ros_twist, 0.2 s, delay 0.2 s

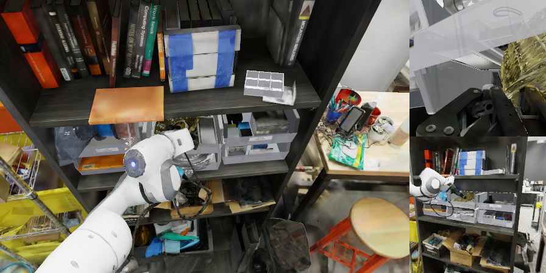R 586 129 329, 80 -26 -55, 39 91 14, 19. Camera -16 3 1053, 63 8 -77, 13 -99 1

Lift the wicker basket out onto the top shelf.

twist: {linear: {x: 0.001, y: -0.001, z: -0.006}, angular: {x: -0.01, y: 0.00, z: -0.02}}
gripper: {position: 0.000}
